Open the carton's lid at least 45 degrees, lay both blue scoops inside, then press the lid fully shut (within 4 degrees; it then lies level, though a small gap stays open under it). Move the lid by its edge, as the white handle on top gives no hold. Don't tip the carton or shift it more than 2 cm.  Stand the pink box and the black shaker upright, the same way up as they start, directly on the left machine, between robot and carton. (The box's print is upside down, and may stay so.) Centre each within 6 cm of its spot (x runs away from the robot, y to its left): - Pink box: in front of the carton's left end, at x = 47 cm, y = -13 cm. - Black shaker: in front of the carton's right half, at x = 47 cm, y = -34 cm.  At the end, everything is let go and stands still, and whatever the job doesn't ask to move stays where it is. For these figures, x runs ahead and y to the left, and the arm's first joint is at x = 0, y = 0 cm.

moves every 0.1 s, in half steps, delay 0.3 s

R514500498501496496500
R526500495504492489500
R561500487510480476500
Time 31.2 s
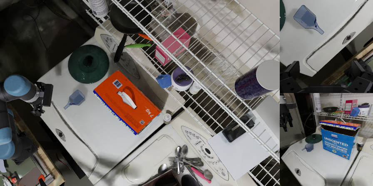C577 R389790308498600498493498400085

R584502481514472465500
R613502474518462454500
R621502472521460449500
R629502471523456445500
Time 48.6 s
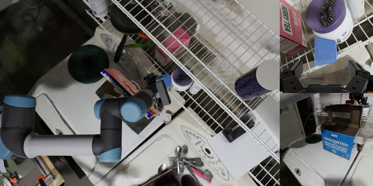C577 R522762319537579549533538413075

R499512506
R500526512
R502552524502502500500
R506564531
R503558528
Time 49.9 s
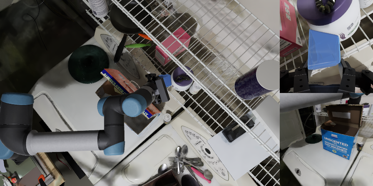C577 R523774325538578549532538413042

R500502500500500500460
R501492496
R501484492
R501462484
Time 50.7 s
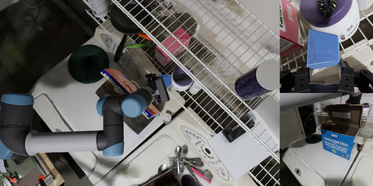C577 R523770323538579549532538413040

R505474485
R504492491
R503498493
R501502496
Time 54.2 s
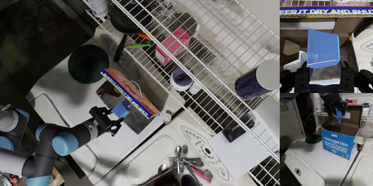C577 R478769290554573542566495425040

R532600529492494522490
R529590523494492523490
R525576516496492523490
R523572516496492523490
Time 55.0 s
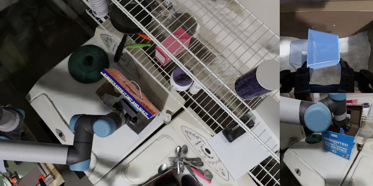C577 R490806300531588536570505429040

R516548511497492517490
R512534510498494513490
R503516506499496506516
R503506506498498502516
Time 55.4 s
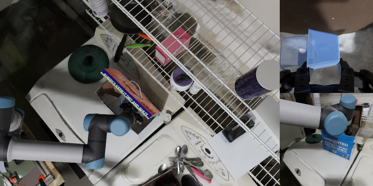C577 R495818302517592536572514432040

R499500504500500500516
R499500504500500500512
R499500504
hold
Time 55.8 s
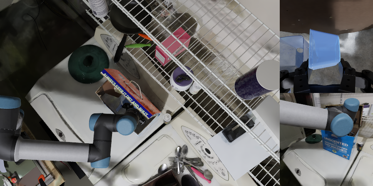C577 R496821302513592536573516433050

hold
hold
hold
R498488498499500496500
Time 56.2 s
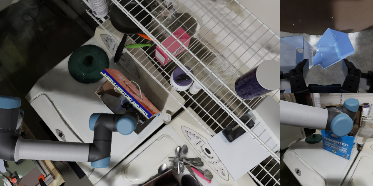C577 R496821302513592536573516433056

R493474497501502494500
R482444491501504486500
R473420485503506481500
R466398478504506475500
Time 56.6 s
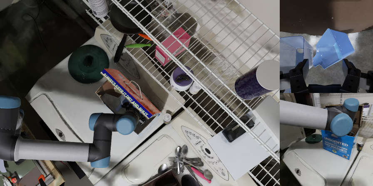C577 R495820302514592536573515433056

R465392474506508475500
R460384469506506477500
R457378465507506481500
R452368460507504484500
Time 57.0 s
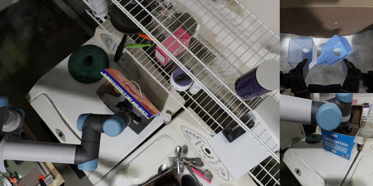C577 R491806300525589537572508431056

R450366458509504484500
R459362467508502488500
R473362476506502489500
R508370509499502496500
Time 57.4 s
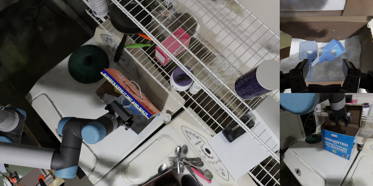C577 R484784294537584540571502429056

R532380533496502501500
R564398564493500505500
R576414572493500507500
R581456579493500507500
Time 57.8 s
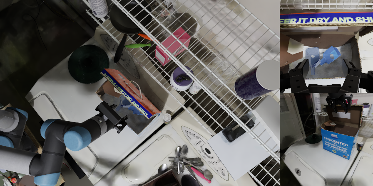C577 R481761292541581541570501429056

R579486575495500505500
R561524558
R547538544
R510550510
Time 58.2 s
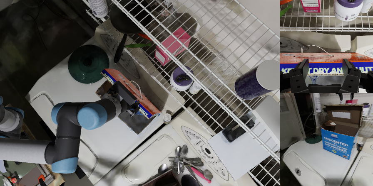C577 R494748305538584538570500429056

R488552488
R458556459
R448552446
R438558438
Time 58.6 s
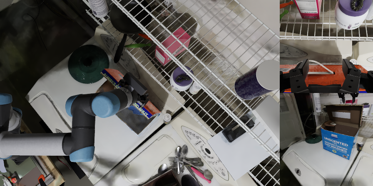C577 R500754312538585537570500429056

R440562440
R446576447
R453580454
R465584464
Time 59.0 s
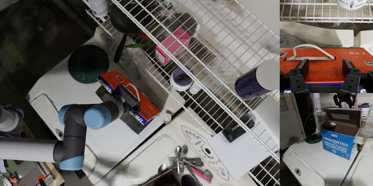C577 R492765303537585537570500429056

R473580472
R485566482
R490554490
R497536494
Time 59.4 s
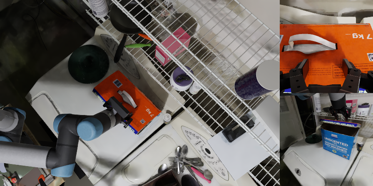C577 R484780296538585537570500429056

R497528496
R497514496
R495510497
R495510495
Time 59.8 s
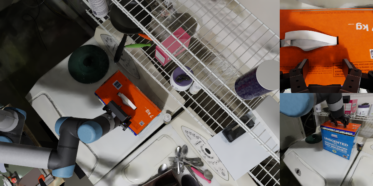C577 R483789294538585537570500429056

R495510495
R497510494
R497510494
R497510494
R497510494
R497496496500502502500
R500484498502502502500
R505446505506504497500
R512414510509504492500
R524382532512506488500
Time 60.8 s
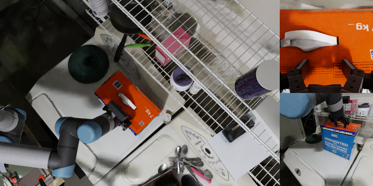C577 R483788295539584537570499429056

R532374551514506485500
R545384583515506483510
R553404600515506483510
R562432619515506483517
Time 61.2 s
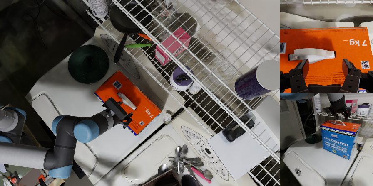C577 R486773298544580541568500427056

R563448627514506485509
R566460630514504485515
R568462632512504488508
R574470619510504490510
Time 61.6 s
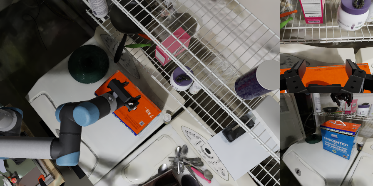C577 R495757316554571546565500424070

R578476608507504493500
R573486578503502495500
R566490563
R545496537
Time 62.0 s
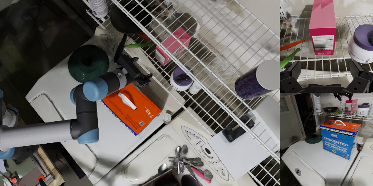C577 R508750339560563549563500423083

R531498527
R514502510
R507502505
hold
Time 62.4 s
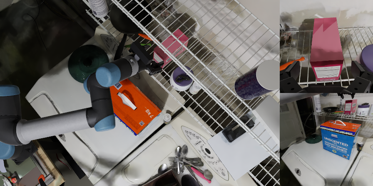C577 R518748349561562549563500422084

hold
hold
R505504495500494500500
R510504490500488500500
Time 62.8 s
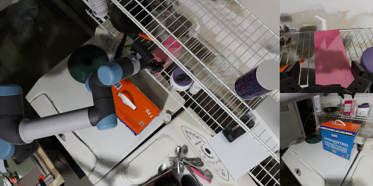C577 R519748350561562549563500422084

R516516485500484500500
R517526483500484500500
R512548488500490500500
R506560491
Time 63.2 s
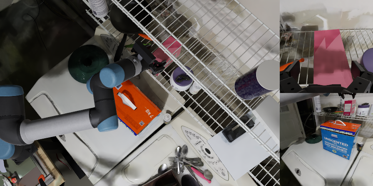C577 R520748350559562552566500425084

R501554496
R499532496
R499512496500500500460
R499502496500500500460
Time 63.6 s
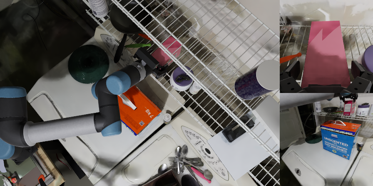C577 R522757348556562555571500429084

R499496496500500500460
R499494496502500500460
R499496496502500500460
R499496496500500500460
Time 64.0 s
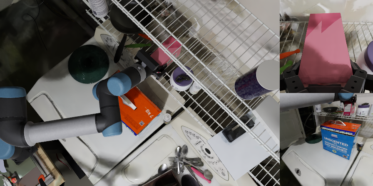C577 R522760348555562555571500429064

R495482493500500500460
R492468489
R490460490
R490462490
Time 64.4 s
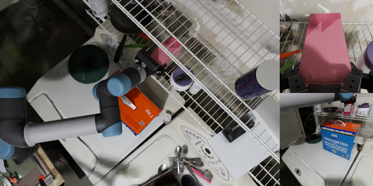C577 R522760348555562556571501429058

R493472493
R495482497
R498490500
R500490500
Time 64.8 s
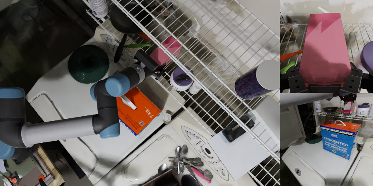C577 R520755346555562556571501429058

R498492500
R498492500
hold
hold
hold
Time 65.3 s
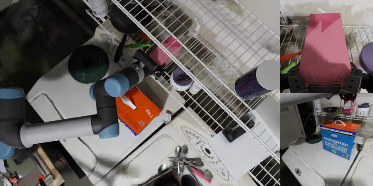C577 R520754346555562556571501429058

hold
R491494494
R479492487
R450482468
R427478456
R399472435
R387472425500502498490
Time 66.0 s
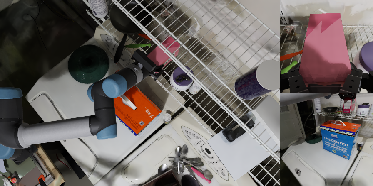C577 R518752345555562556571501429058

R374480423500516500490
R370488430500528500490
R365498441500546500490
R362504443498552500490
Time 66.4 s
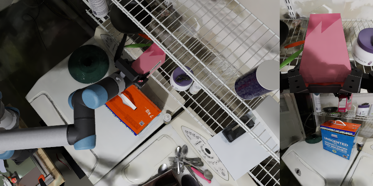C577 R500748333556562555570501428058

R359510450498562500490
R357510452500564502490
R358512456500566500490
R358514456500566502490
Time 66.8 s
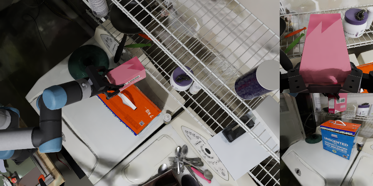C577 R476747322569562538548500412058

R356518457498566500490
R356522457500566502490
R367544461500560500490
R378564463500554502490
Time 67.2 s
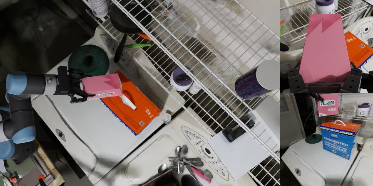C577 R450748314578562507508500400058

R406602474498540500490
R430622482498530502490
R466644494498516500490
R486648501500508500490
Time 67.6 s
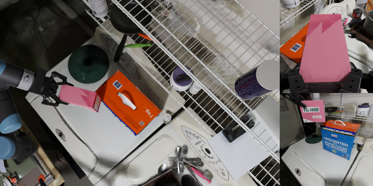C577 R427756307575562478472501404058

R501654504
R503654506
R503656506
R503656506
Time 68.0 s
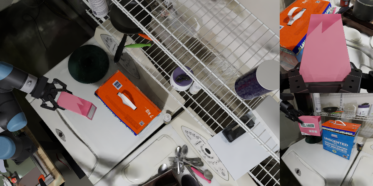C577 R421780305573562471462501408058

R503654506
R503652506
R503634504
R500620502
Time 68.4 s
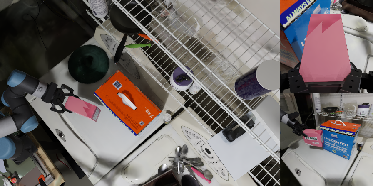C577 R422807306573562471462501408058

R498590502
R498574500
R498548500
R498536498
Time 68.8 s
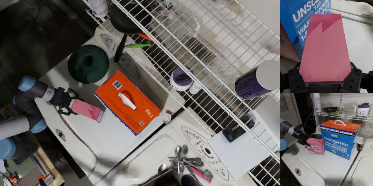C577 R423829307573562471462501408058

R496520499498500502527
R496514499498500502527
R496508499498500502527
R496508499498500502522
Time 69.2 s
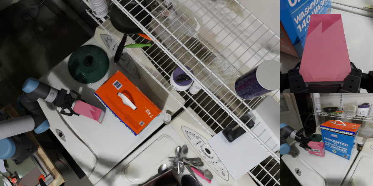C577 R423837307573562471462501408058

R496506499498500502510
R498506498
R498504500
hold
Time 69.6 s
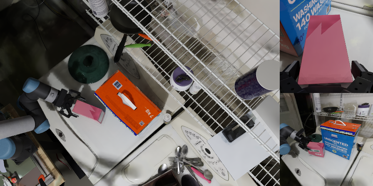C577 R423837307572562471462501408085

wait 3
R496488501
R494474501
R487440504
R483416507
R495408497504502501500
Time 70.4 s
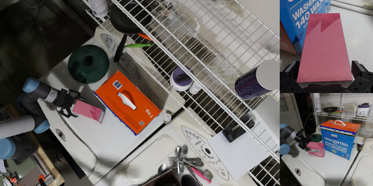C577 R422837307572563470462500408085

R511418484507504507500
R547448455513508516500
R570470435516510523500
R596490410520514531493
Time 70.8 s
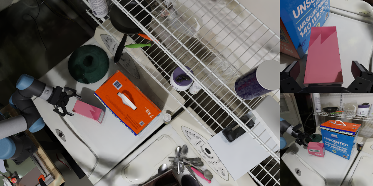C577 R420825307571564470461499408085

R602494402523514537493
R609496395523516539490
R609498395523516539500
R611498395523516539493
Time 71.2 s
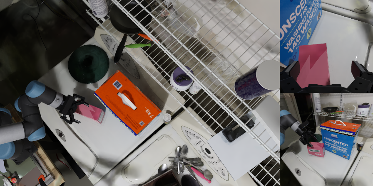C577 R432821295557577473455502411082

R611498395523516539500
R611498395523516539493
R609498395523516539500
R609498395523516539494
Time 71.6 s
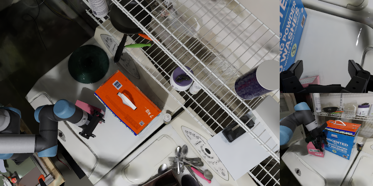C577 R451821276533592480446502416073

R609500395523514539500
R614500400525516538494
R619502405527520538500
R627502439532528531494
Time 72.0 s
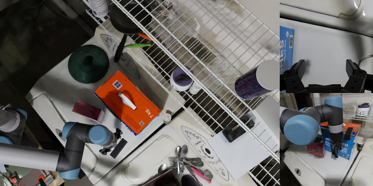C577 R470821258508599492438499422066

R632506466535534524500
R632506523539542513500
R630508556540548507500
R616508593540552499500
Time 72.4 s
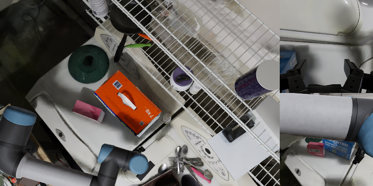C577 R492822244485598511428497430060

R610508606538552495500
R598512615536550496500
R591514614534546496500
R576522608531540501500
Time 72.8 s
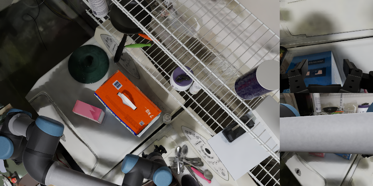C577 R514823254489592538411508455059

R567528604529536505500
R551530590526530508500
R540530578524524508500
R526522554517516505500
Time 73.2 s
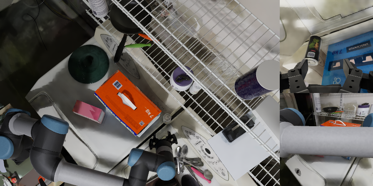C577 R529826274504582557403516484059

R519516537511510504500
R509506517505504503500
R504504509
hold
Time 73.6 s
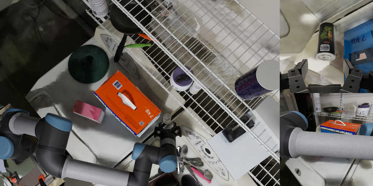C577 R536830286509574566401513500059

hold
hold
R502512510502494500500
R503524518503490504500
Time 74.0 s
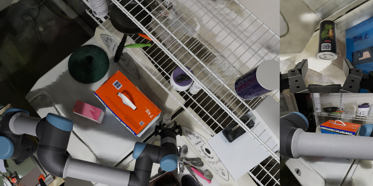C577 R537831288509573567401511501059

R503544530503482506500
R503556538503478508500
R502550532501482506500
R502534522501492504500
R501514508500498500460
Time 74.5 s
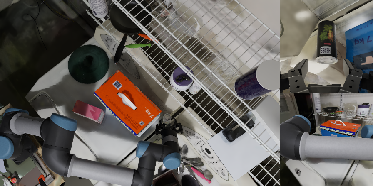C577 R537836291502573569401509494059

R501506504500500500460
R500502502500500500460
R500502500500500500460
R500502500500500500460
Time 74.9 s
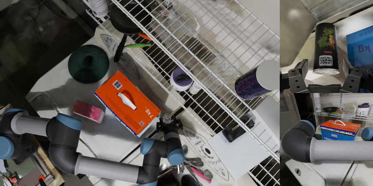C577 R537841295497572569401507488051

R500502500500500500460
R499494496500500500460
R497488492
R495476485
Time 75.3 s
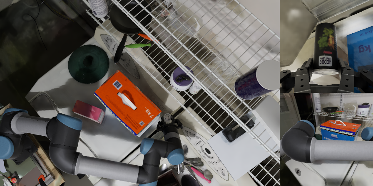C577 R537842295497572569401507488040

R494464479
R496462478
R499466484
R502476489
